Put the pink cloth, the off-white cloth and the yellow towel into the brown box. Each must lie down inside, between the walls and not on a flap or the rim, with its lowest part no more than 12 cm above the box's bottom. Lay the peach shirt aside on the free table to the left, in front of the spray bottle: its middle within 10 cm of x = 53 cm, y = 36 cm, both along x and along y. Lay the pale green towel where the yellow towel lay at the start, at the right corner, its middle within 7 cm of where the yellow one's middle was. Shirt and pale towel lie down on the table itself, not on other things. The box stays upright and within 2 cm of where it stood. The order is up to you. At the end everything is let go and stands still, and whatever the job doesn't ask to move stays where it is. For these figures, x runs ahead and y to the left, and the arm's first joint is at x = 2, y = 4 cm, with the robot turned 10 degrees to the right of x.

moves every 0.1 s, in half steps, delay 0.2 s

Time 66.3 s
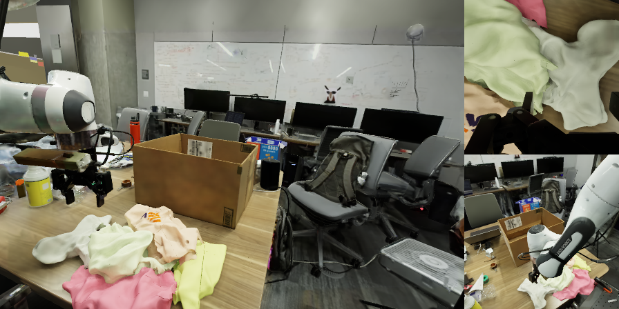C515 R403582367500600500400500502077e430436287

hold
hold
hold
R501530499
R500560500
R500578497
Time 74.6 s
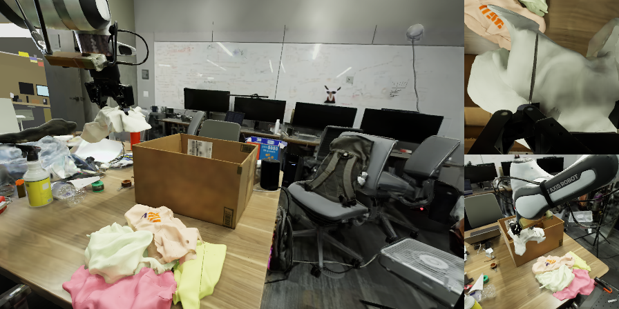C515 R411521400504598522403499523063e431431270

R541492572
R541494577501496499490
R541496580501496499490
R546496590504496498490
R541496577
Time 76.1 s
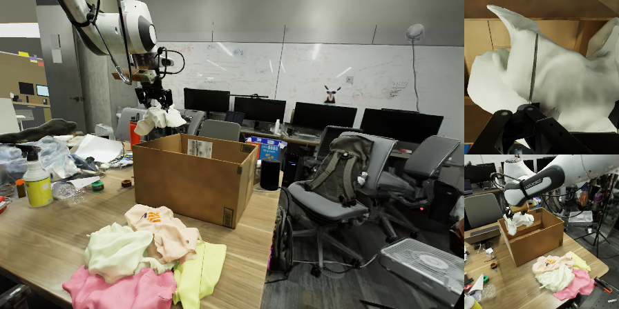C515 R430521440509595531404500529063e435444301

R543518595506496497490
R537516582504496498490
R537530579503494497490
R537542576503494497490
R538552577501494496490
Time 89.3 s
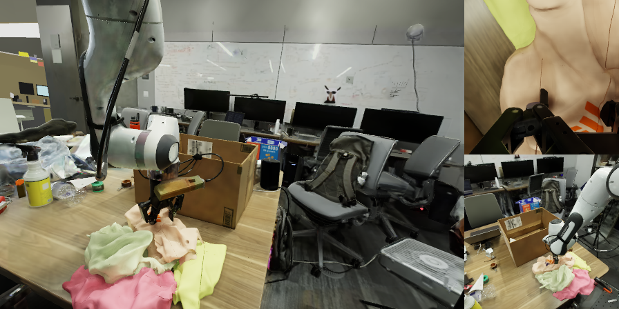C515 R452603379499600500431499428048e451449305

R505532518
R505532518
R505530518
R504526517
R504522517
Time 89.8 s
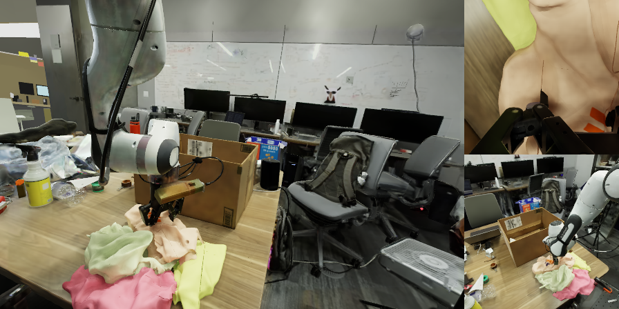C515 R452606380499600500431499428048e451451307

R504520517500504497460
R505518515500504497460
R505518515500504497460
R504516514500504497463
R502516510499502499470
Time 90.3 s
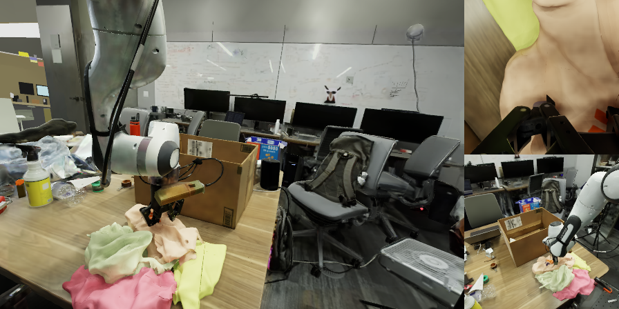C515 R453607380499600501430500428033e451452308

R502514504499502499471
R501514501497502500471
R500514500497502500471
R501514499
R501514499
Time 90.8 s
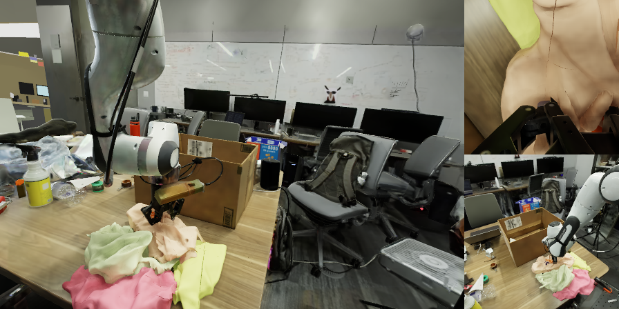C515 R453607382500600501430501429029e450453309

R501514499
R501514499
R501514499
R501514499
R501514499
R501514499
R501514499
R501514499
R501514499
R501514499
R501514499
R500488494
R500462492
R498418485
R495374479
R493334472
R493358466
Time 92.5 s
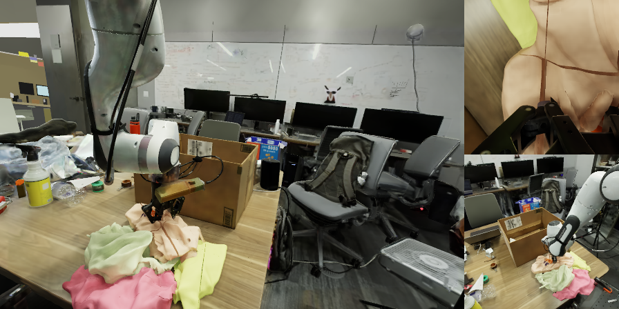C515 R453604383501600501429501429029e450451307

R493350454
R489350444
R484336443496496504490
R463328445497494503490
R466370451499494504490
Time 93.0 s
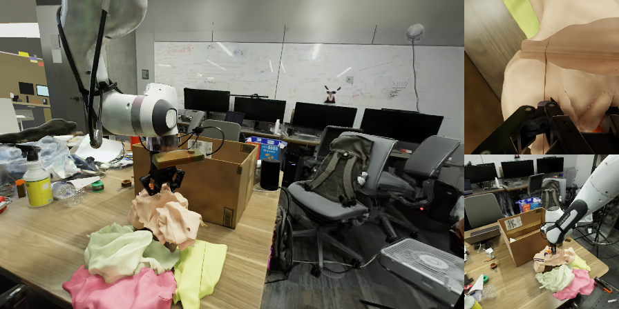C515 R452580383502600501428502431029e445440293

R451374450500494503490
R421394453497494503490
R390400458497494503490
R376422464497494503490
R378444471
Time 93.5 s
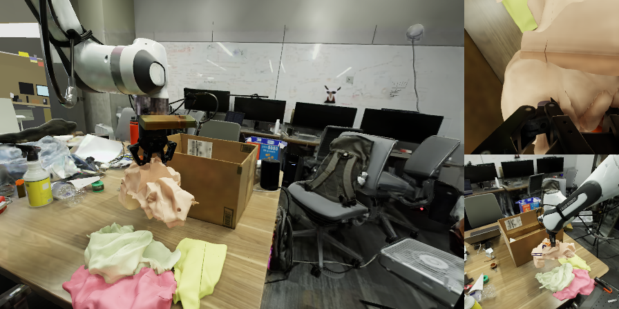C515 R443556380502600501429502429029e436433276

R388462475
R419478476
R421484480496500504490
R418486483496500504490
R406486488496500504490
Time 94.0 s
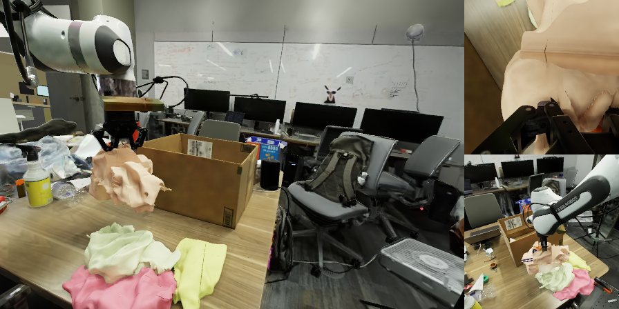C515 R424550379502600502431503428029e432431271

R417486487496500504490
R413488492494500503490
R412492493493500505490
R404494497493500505490
R419496497493500505490
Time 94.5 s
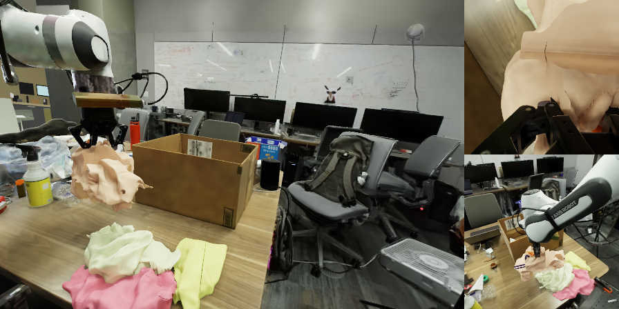C515 R410549379502600503431503427029e430431271

R416496497493500502490
R416496497493498502490
R406494499494498500490
R423494498494498500490
R421494499494498497490
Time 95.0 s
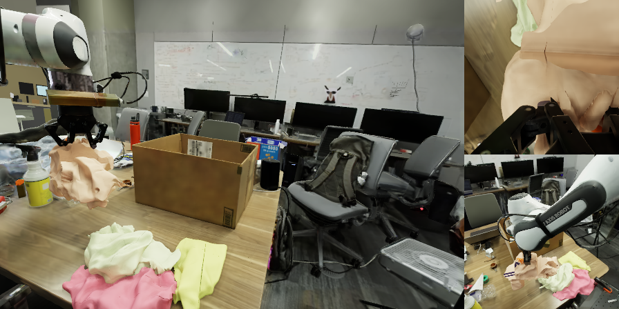C515 R392549379500600503432502427029e428432275

R421494499494498497490
R411494500494498497490
R425496500494498500490
R422498500494498500490
R421500501493498499490
